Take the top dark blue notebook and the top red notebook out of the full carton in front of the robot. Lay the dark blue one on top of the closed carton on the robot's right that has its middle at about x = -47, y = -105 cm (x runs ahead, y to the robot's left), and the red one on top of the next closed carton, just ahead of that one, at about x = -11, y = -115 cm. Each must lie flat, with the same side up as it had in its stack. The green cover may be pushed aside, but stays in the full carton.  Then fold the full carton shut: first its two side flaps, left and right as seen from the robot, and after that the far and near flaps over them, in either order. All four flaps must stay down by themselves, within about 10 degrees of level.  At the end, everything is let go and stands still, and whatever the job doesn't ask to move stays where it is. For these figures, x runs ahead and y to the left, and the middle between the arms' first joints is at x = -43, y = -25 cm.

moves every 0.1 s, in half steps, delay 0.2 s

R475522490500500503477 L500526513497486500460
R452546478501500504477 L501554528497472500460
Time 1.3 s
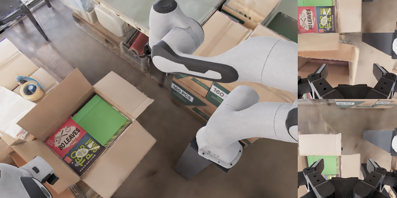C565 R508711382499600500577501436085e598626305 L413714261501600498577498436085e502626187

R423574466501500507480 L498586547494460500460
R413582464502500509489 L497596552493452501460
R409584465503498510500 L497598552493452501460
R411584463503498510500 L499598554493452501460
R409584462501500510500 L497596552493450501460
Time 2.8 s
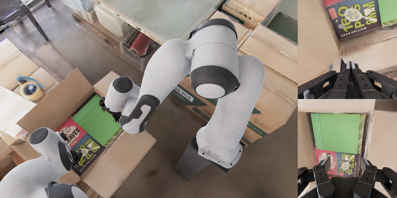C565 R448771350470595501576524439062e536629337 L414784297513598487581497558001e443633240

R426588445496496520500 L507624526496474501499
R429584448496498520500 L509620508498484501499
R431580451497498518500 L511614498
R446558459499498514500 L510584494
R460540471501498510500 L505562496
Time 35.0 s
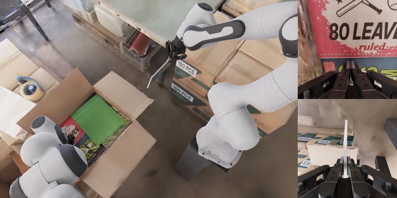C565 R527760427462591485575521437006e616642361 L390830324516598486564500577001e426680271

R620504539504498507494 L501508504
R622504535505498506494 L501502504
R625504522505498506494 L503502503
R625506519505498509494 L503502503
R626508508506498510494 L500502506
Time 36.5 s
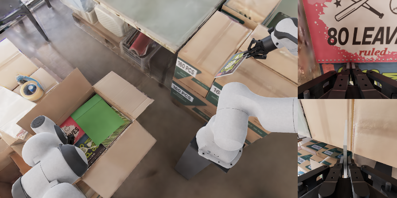C565 R625765436441581504566550444006e644662327 L389832325516598486564500577001e426684271

R619518469508498512494e515532511 L489502509
R592532472505498509494e510524523 L489502509
R568536484504496507494 L489502509
R532544494 L489502509
R522552489 L489502509
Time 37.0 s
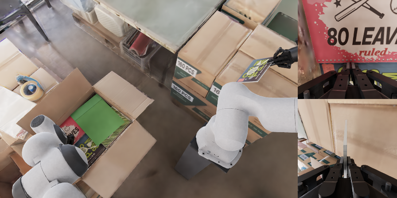C565 R659771427434575509561560449006e647669327 L389832325517597485564500577001e426684271

R511532488e502506517 L489502509
R502506499e496490517 L489502509
R495492504 L489502509
R496496501 L489502509
R496502495 L489502509
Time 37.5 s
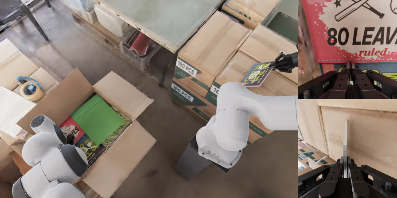C565 R663778426433574509561561450006e649674330 L389832325517597485564500577001e426684271

R496502495 L489502509
L489502509
L489502509
L489502509
L489502509
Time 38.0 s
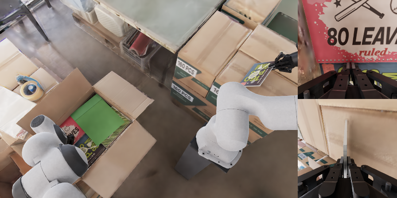C565 R663778426433574509561561450006e649674331 L389832325517597485564500577001e426684271

R500504500 L489502509
R500512500 L489502509
R500512500 L489502509
R501514502 L489502509
R501514502e497498515 L489502509
R501514502e497494518 L489502509
R500500500 L489502509
R500500500 L489502509
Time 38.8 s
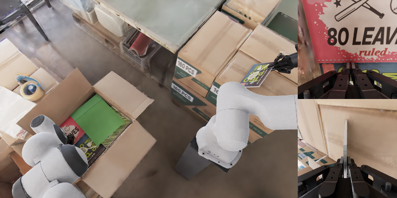C565 R662780425433573509561562450006e649674331 L389832325517597485564500577001e426684271

L489502509
R502504499 L489502509
R505518493501500502540 L489502509
R511534488501500502540 L489502509
R518552482500500500540 L489502509
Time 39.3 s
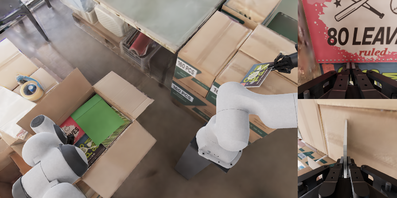C565 R662780425433574508561561450007e649673333 L389832325517597485564500577001e426684271

R523556483500500500534 L489502509
R519554489499500498525e505524522 L489502509
R518556490499500498517e505524525 L489502509
R521536490500500500508 L489502509
R527518485 L489502509
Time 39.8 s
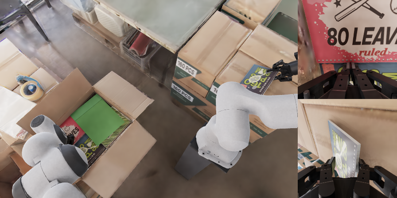C565 R666793420432573508560562450046e651679333 L389832325517597485564500577001e426684271

R536500472 L489502509
R539494466 L489502509
R522472476 L489502509
R507456486e490458498 L489502509
R493442492e483444499 L489502509
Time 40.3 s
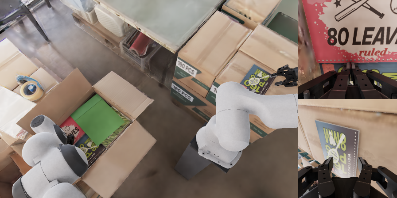C565 R674795415432573509560562450050e651681334 L389832325517597485564500577001e426684271

R493442492 L489502509
R495472494 L489502509
R497496497 L489502509
R497508500 L489502509
R501506502 L489502509
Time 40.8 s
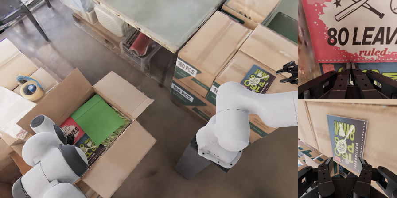C565 R674783413432573509560562450050e648672332 L389832325517597485564500577001e426684271

L489502509
L489502509
L489502509
L489502509
L489502509
L489502509
L489502509
L489502509
R467490507500500500512 L489502509
R434482515500500500512 L489502509
